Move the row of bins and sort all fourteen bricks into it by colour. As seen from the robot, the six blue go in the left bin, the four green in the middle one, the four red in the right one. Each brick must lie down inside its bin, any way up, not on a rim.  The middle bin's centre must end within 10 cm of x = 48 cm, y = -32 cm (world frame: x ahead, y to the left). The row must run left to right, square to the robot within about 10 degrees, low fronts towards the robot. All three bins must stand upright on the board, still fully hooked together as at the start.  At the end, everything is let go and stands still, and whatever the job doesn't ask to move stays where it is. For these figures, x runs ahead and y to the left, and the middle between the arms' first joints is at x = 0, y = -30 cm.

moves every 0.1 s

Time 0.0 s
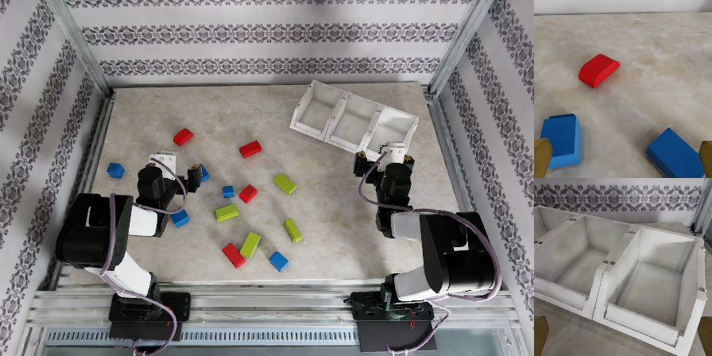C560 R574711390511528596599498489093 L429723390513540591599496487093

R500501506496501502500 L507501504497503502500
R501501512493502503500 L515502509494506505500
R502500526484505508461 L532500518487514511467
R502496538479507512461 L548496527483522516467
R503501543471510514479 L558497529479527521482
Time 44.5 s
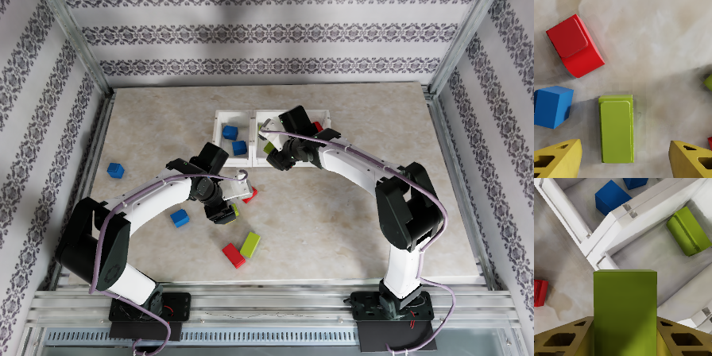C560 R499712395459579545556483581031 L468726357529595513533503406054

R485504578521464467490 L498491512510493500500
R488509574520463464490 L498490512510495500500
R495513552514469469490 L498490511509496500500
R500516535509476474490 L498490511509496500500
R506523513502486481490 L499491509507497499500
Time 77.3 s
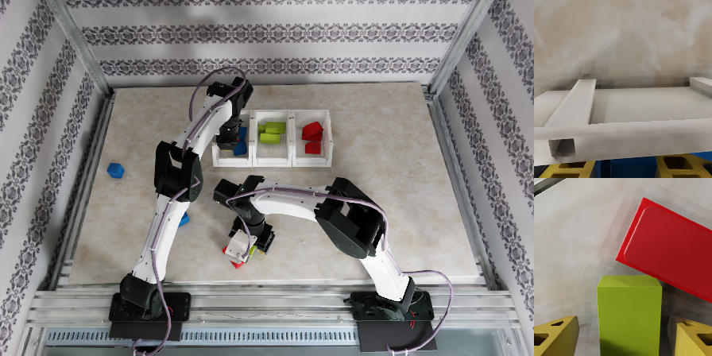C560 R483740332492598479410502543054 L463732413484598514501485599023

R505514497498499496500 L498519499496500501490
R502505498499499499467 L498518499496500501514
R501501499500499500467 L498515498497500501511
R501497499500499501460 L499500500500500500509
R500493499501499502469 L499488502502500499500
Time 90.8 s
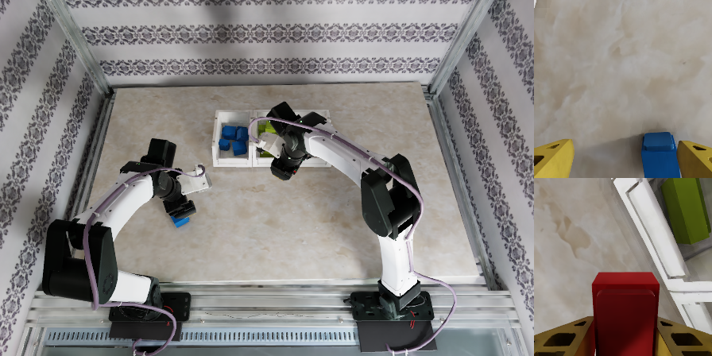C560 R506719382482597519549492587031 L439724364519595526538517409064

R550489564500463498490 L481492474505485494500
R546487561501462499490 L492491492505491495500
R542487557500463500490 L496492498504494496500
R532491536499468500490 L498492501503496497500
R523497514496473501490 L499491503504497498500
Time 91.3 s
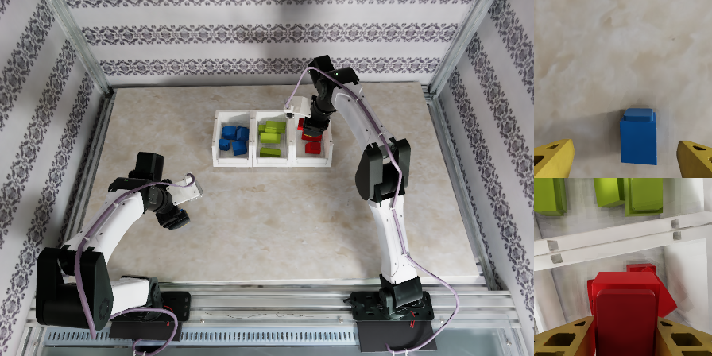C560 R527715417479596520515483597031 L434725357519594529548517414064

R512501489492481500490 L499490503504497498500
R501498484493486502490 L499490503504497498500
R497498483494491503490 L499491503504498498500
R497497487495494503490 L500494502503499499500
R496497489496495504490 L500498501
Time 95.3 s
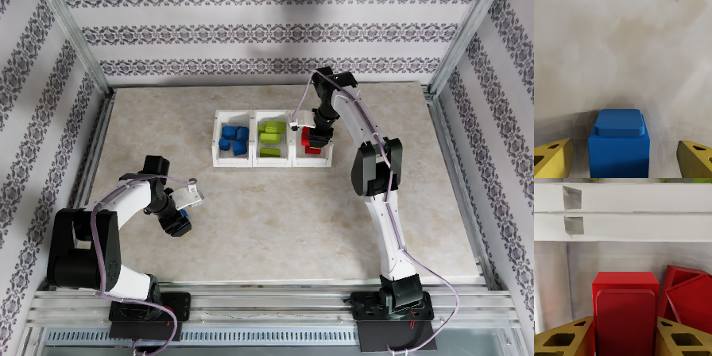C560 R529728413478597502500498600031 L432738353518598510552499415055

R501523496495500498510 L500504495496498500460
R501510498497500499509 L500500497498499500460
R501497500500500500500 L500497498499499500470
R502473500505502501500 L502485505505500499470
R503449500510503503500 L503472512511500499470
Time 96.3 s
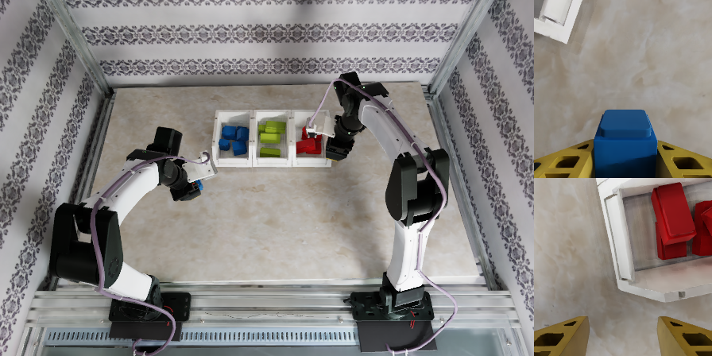C560 R542712391481597512524492597041 L445722375523593528537518409031

R560494452507545498500 L553487565500523506490
R556491455508545499500 L552486563499521506490
R553491458508544499500 L552486561499520507490
R541494471506535499500 L548489556498518507490
R530499481504527499500 L544494550497517508490
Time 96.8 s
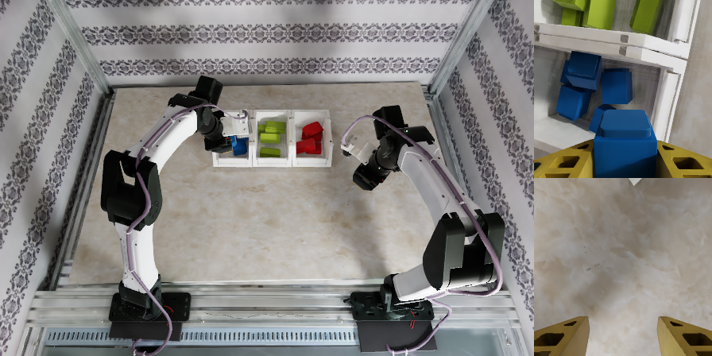C560 R560707370491596526564486576041 L467713404528591529515526405031

R517503495502517499500 L530502530495513508490
R510506500500511499500 L518509513493509508490
R507505504500507499500 L505515494491506508490
R506504505501505499500 L499517490492504507490
R505504505501504499500 L498517489493503507490
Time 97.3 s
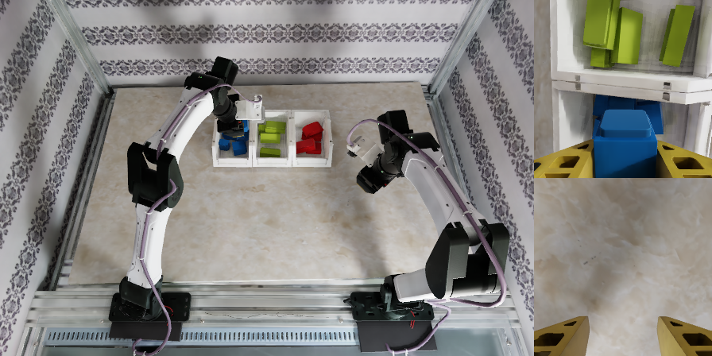C560 R563707367494596528573485567041 L476709415529592527504527404031

R505504504500503499500 L499516492494502506490
R504503504 L499515494495501505490
R503502503 L500515495496501505490
R501502502 L500513497497501504490
R500503501 L500509498498501503490
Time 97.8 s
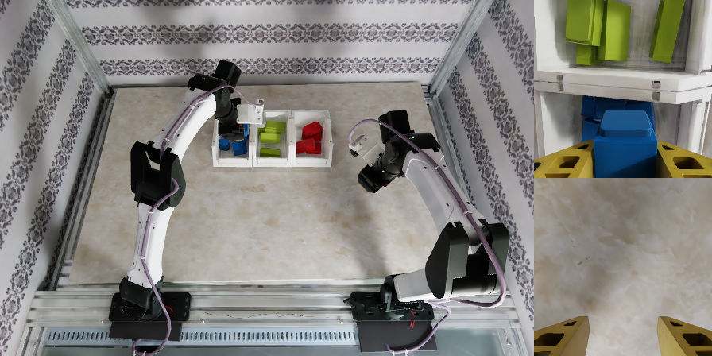C560 R565707368495596529574484565041 L476713413526594523502523403031

R500503501 L500503500
R500502501 L499499501
L500497501
hold
hold
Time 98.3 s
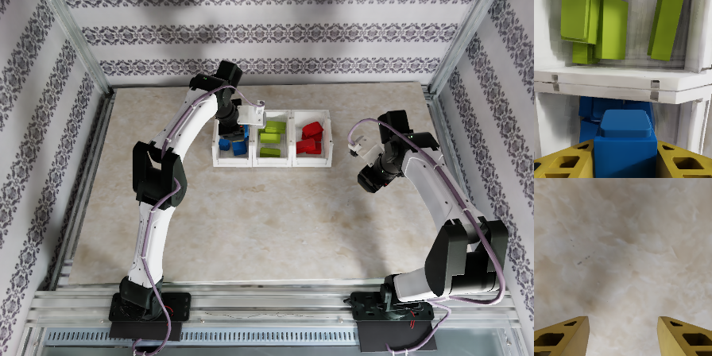C560 R565708368495596528574484565041 L476713413525594522501523403031

hold
L495499507501497499490
L491499514502494499490
L479499530505488497490
L469501544507482496490
L465504544506481496490
L468503542506482496490
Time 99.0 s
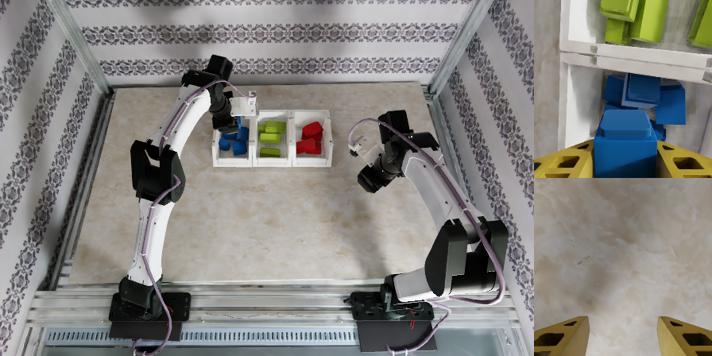C560 R565708368495596528574484565041 L469713422523593529513526404031

L477510532504487497490
L485518525502490498490
L490527517500493499490
L491534513497494499490
L492529511498495499490
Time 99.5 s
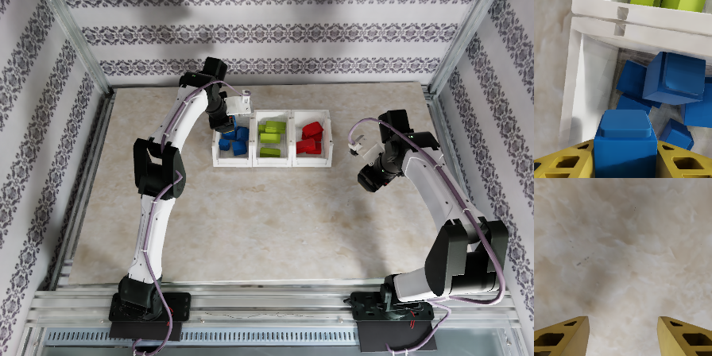C560 R565708369495596529574484565041 L465721427521594528519524405031

L492525509498495499490
L498516505499497499490
L503510501499498499490
L503509501
L501509501
L500509502499497499514
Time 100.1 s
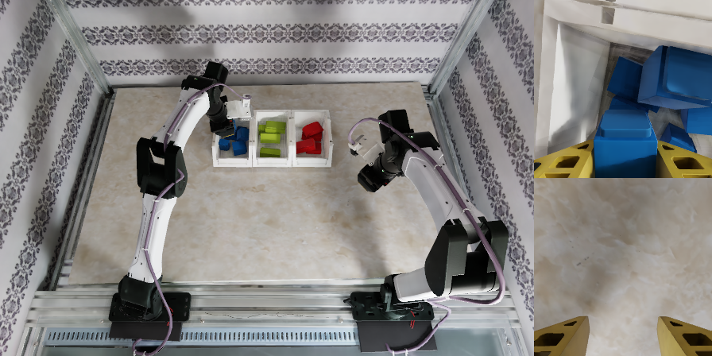C560 R565708369495596529574484565041 L465725427520594526519522404031

L500508502499497499511
L500497503501497498510
L500486504504497498500
L498469502507496497500
L497453499509495496500
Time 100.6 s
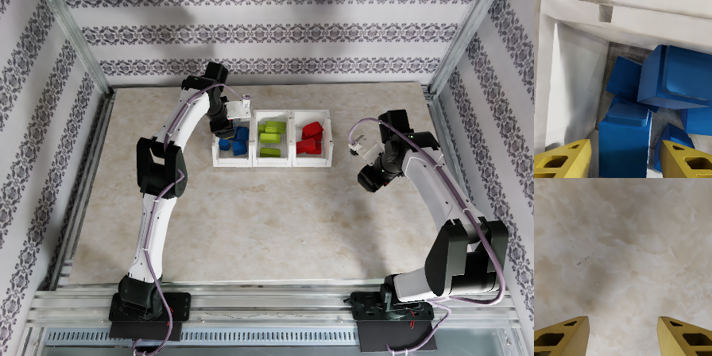C560 R565708369495596528574484565041 L465726426520595525519521404042

L487452483508490496500
L478451471507486496500
L466457453505479496500
L460463449505474495500
L452470445504470495500
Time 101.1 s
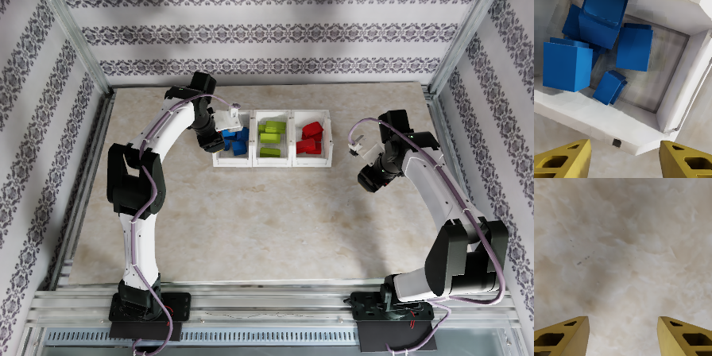C560 R565708368495596528574484565041 L457717408517596524531518407042

L448473445504467496500
L448476444504466496500
L450478441503465497500
L453481444503466497500
L456484446502467498500
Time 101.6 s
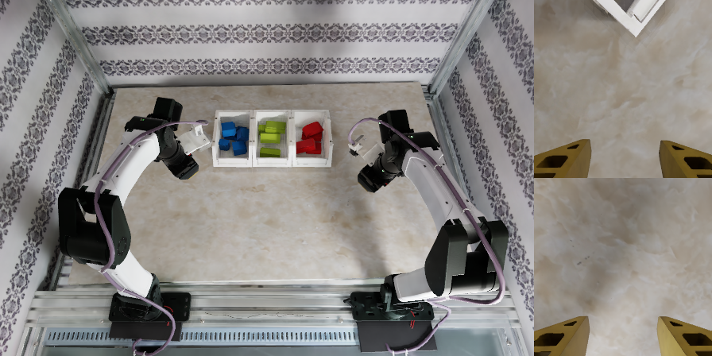C560 R565708368495596528574484565041 L438711382509596527563515424042

L465489457501473498500
L474494466500479499500
L484498479500486499500
L489501487500490499500
L492500492500493499500
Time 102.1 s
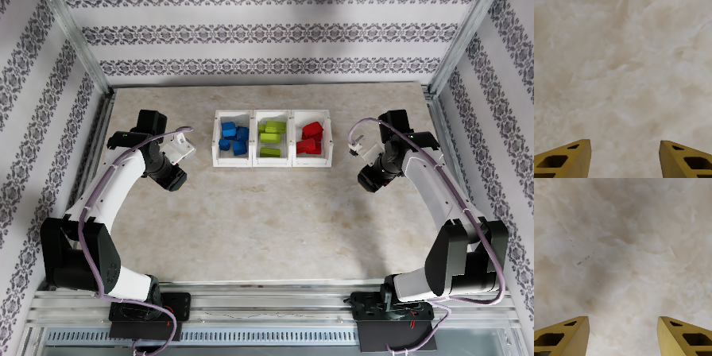C560 R565708368495596528574484565041 L430708371505596528577514438042

L492499493501494499500
L493498494501495500500
L493498494501495500500
L495498495501496500500
L497498497501497500500
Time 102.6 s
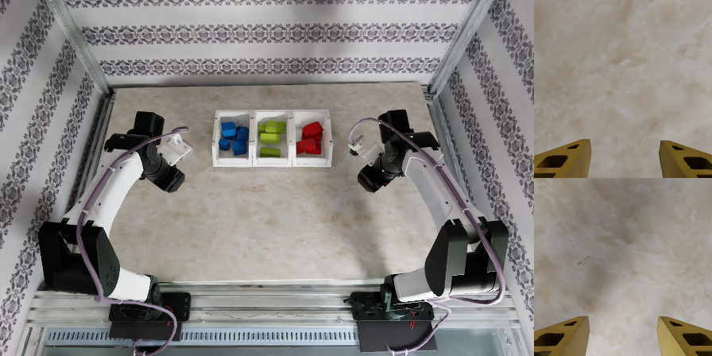C560 R565708368495596528574484565041 L429708370504596529580514441042

L498499499
hold
hold
hold
hold
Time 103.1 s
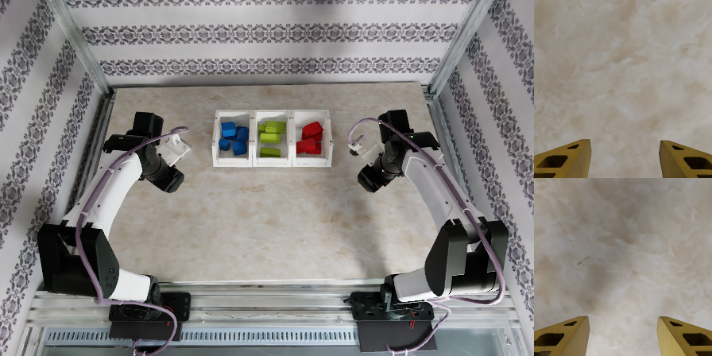C560 R565708368495596528574484565041 L428707370503596529581515443042

hold
hold
hold
hold
hold
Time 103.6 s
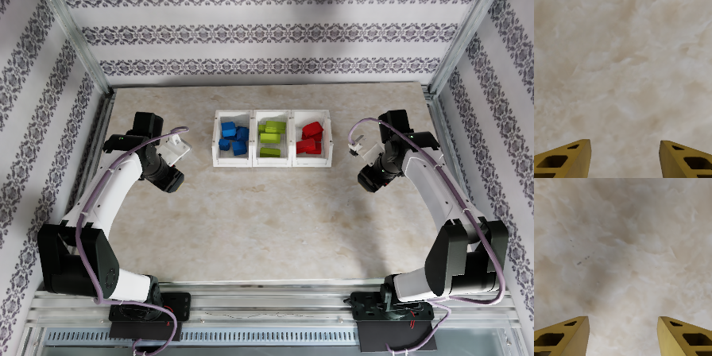C560 R565708368495596528574484565041 L428707370503596529581515443042

hold
hold
hold
hold
hold
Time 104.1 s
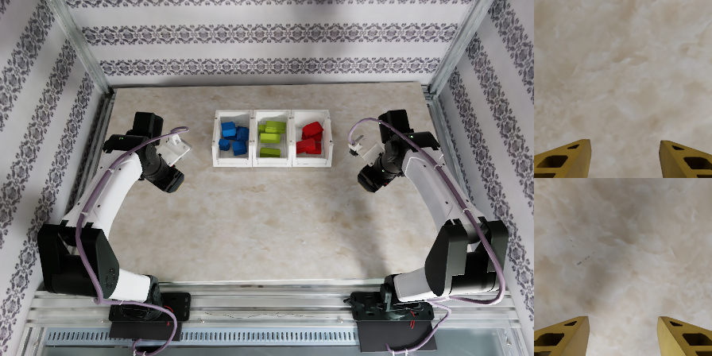C560 R565708368495596528574484565041 L428707370503596529581515443042

done
